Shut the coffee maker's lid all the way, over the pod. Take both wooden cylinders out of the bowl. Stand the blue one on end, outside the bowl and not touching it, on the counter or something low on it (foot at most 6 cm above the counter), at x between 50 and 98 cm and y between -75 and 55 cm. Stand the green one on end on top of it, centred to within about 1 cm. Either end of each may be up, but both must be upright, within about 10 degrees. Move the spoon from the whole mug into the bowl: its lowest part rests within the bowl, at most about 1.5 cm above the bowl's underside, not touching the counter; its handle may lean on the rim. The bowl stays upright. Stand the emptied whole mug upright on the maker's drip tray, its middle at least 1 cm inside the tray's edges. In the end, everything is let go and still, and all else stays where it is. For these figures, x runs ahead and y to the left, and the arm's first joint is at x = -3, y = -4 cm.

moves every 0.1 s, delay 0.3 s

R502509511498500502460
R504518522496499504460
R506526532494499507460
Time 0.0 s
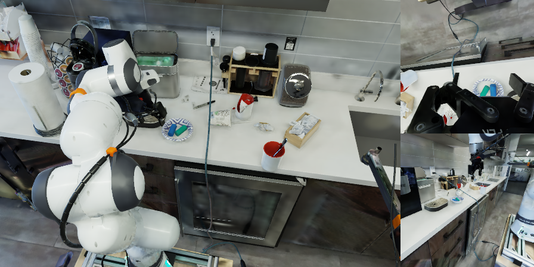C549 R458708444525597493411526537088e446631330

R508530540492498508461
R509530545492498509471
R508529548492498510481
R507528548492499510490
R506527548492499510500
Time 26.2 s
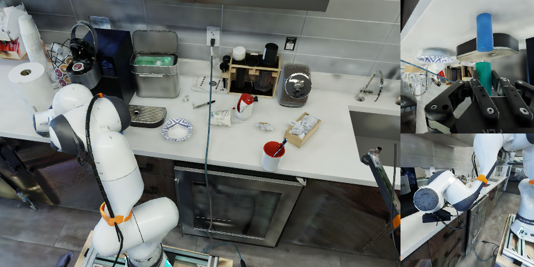C549 R406749495574545550444498583028e427650392

R495506503499497498490
R495505503499497498490
R496505502499497497490
R496505502499497497490
R496505502499497498490
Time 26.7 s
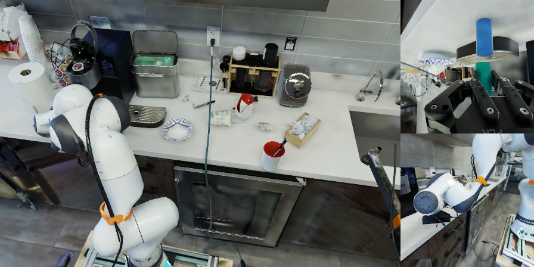C549 R406751495574545551444498583028e426651393

R497503502499498498490
R498501502
hold
hold
hold
hold
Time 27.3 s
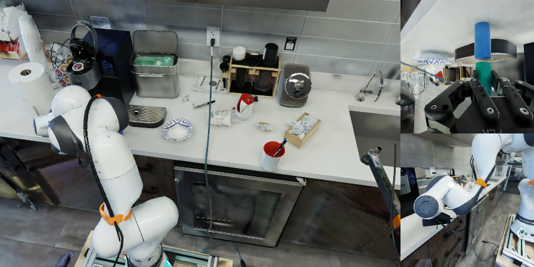C549 R405752496574543552443499582028e425652393

hold
hold
hold
R500503498
R501506497
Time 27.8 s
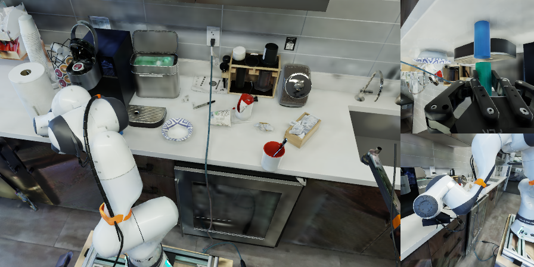C549 R405752496574543552442500582028e425652393

R501506497
R501506497
R501505497
R500503498
R500502498500500501527
R500501498500500501527
R490487490500500501527
R479472482500500501519
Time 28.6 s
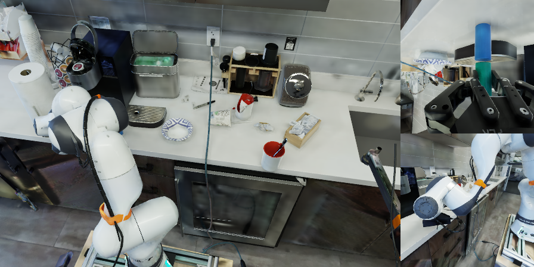C549 R405753496574543552442501582028e424652393

R486463475500500502500
R499456470498501503491
R522464472496502504490
R542474475495503504491
R552484479495502504500
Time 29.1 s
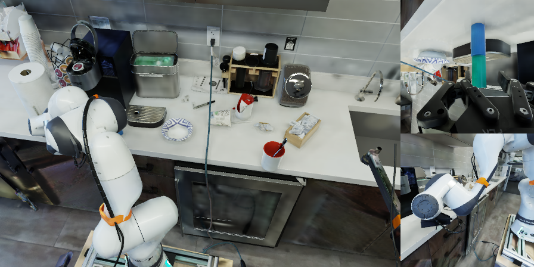C549 R400749493572544553441499581053e425650391

R556491481494501505500
R556494481494501506500
R555493480494501506500
R553492480494501506500
R552491480495501506500
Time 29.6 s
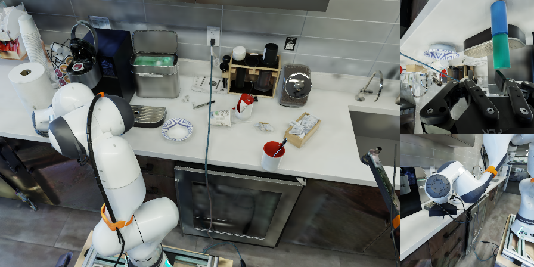C549 R412742488571549550443498582044e433642382

R551491480495500506500
R551491480495500506500
R551491480495500506500
R551490480495501506500
R550491480495501506500
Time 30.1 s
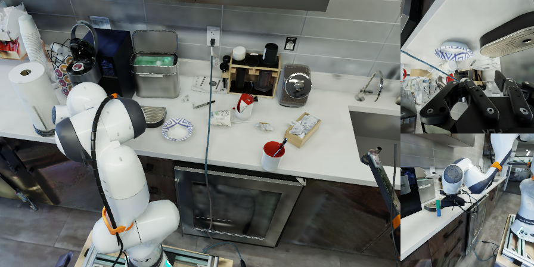C549 R432741485568556547444498583044e443635373

R550491481495501506500
R549491481495500506500
R549491481495500507500
R548491481495500507500
R548491481496501506500
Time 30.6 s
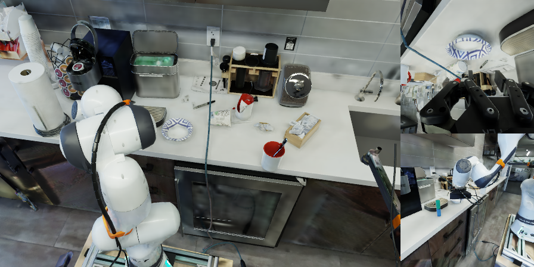C549 R450739481565563544445499584044e450631363

R548491482496501506500
R547492482496501506500
R547493483496500506500
R547492483496500506500
R547492483496500506500
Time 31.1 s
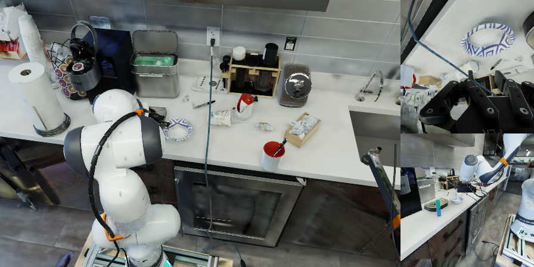C549 R466738478561568540446498584044e455630355

R547492484496501506500
R547492484496501506500
R546493485496500506500
R546493485496500506500
R546493485496500506500
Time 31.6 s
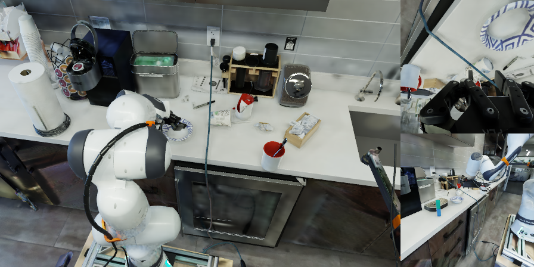C549 R484736474556574537447498585044e459629349

R546493485496500505500
R545493486496500505500
R545493487496500505500
R546492489497500506500
R547491491497500505500
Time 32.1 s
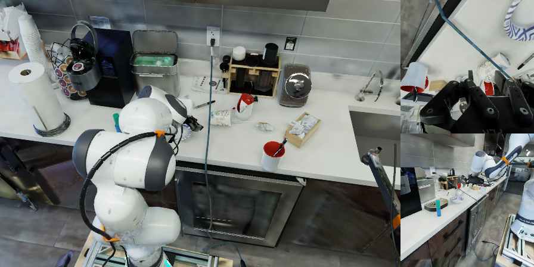C549 R502735470551579533448499585044e461629345

R549490492497501505500
R549490492497501505500
R549491494496500505500
R549493495496500504500
R550494496496500504500
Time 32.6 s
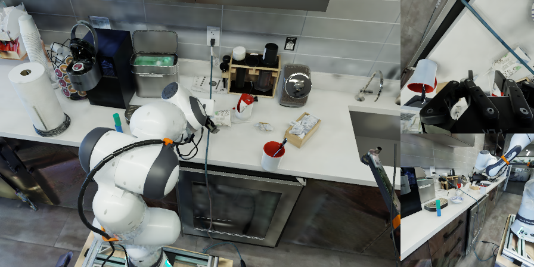C549 R519734465546584529449498586044e464630344

R550496497496500504500
R551496497496500504500
R552496498496500504500
R551496498496500504500
R551496498495500504500
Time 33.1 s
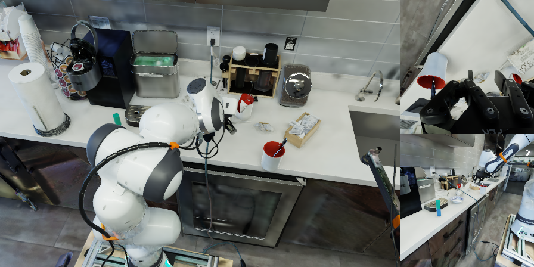C549 R536732460540588525450498587044e467630345

R550496498495500504500
R550496498494501505500
R549496497493501505500
R549495498493500505500
R548496498493500505500
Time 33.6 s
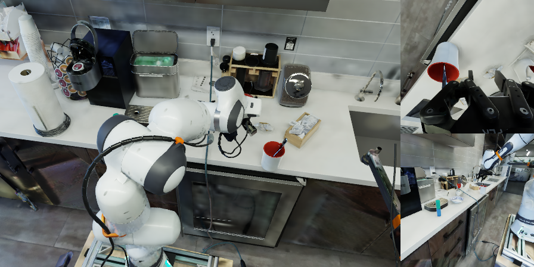C549 R556730457534591523451496587044e469631353

R549496497493500505500
R549497496493500505500
R537498499494500504500
R533499500495500504500
R528500501495500504500
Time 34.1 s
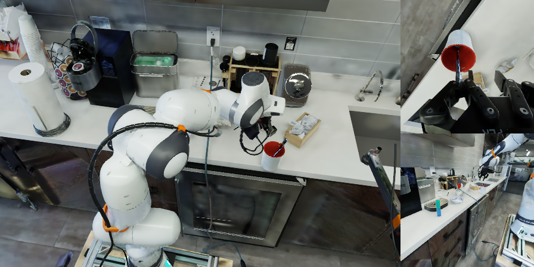C549 R571728454529594519452497588044e471633362

R527500500496500505500
R523500500496500504500
R518504501497499504500
R512507503497499504500
R508509504498499504500
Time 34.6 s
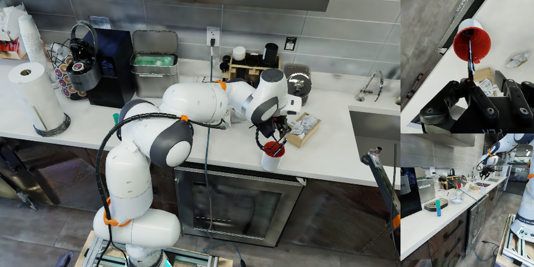C549 R583728452527595515453499588044e474636372

R506510504498499504500
R505510504498499504500
R505509503498499504500
R505509503499499504500
R504506504499499504500
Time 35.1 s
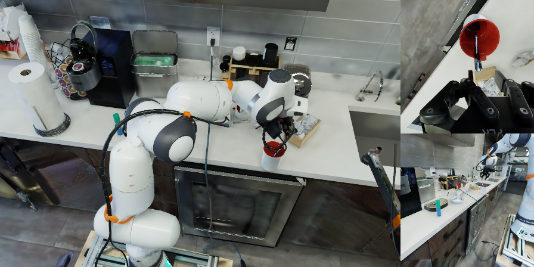C549 R587730451526596513453500588044e476638376

R502504504499499503500
R500502505499499503500
R498501505500499503500
R498501505500499503500
R498501504500499503500
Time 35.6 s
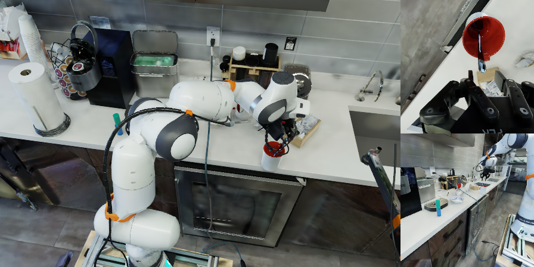C549 R590732451526596512453501588044e477640379

R498501504500500503500
R500501502
hold
hold
hold
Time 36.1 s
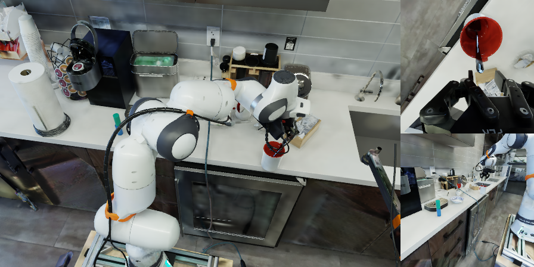C549 R589732452523596513453500588044e477640379

hold
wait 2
R503513502500492500494
R506527503500485500494
R507535502500487500495
R509537501500492498500
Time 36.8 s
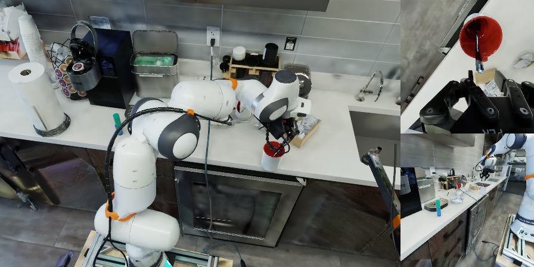C549 R589733452523597513452500588043e478641380

R507529501500496497500
R504520502500498497500
R502511501
R501504501
R502500500
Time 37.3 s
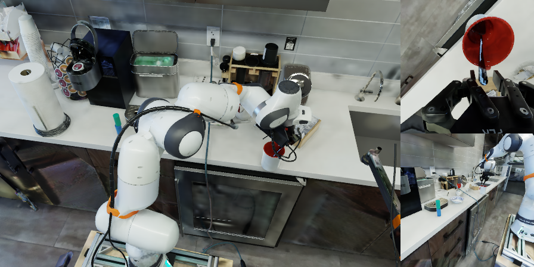C549 R590744452519597514442500581037e481644384

R502498499
R502498499502500498462
R501498500502500498462
R501498500502500498465
R501498500502500498475
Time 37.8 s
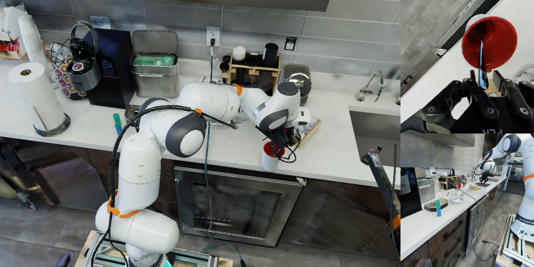C549 R591745453519597514441500581035e482645385

R501496500502500498483
R500495500502500498483
R500486500501500499483
R500476500
R502458502
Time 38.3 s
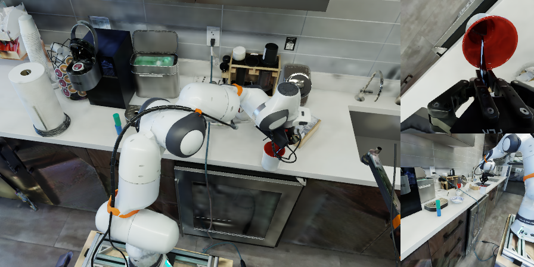C549 R591745453520597514441500581017e482644384

R503443502
R504433500
R505430497
R504437495498502501490
R503446494497503500490
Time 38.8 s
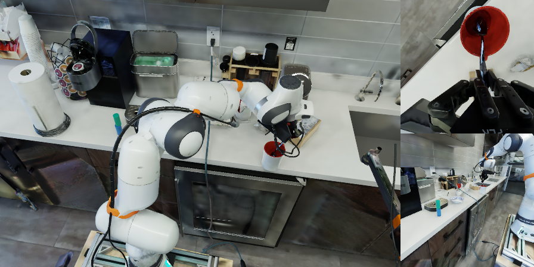C549 R593732456521596518440499580017e481643382

R502466493496503500490
R501483493496503500490
R500495493496503500490
R500500492496503500490
R500500492496503500490
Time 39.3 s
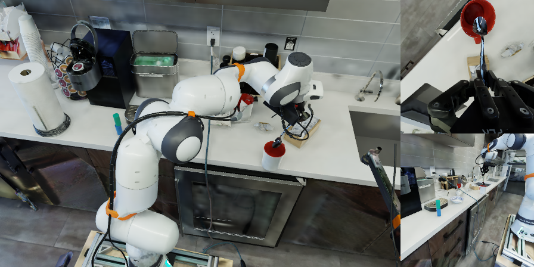C549 R594714457521596519439497579017e481641378

R500500492496503500490
R500499494497503500490
R500498496
R500498499
hold
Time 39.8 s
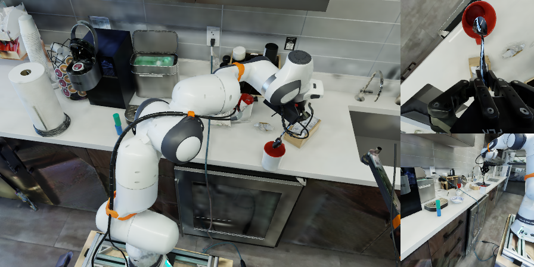C549 R594714455521596516441499581017e481641378

hold
hold
hold
hold
hold
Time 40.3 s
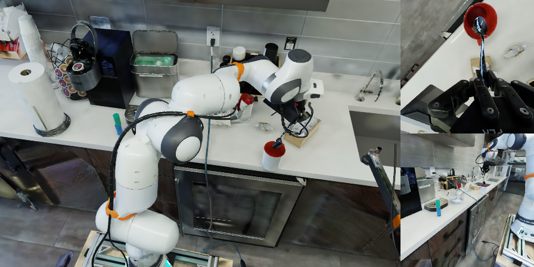C549 R594713455521597515442500581017e480641378

hold
R487504503500505503490
R472507506500510505490
R460509509500514507490
R451509510500515508490
R447509507501516509490
R445508504502516509490
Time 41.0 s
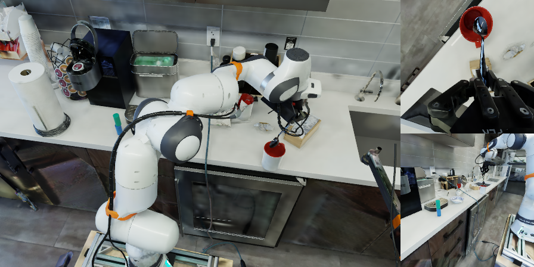C549 R590715457519597513448499586017e479640379

R445507502502517510490
R444507502503517510490
R443508503503517510490
R442509503503516510490
R441510504502516510490
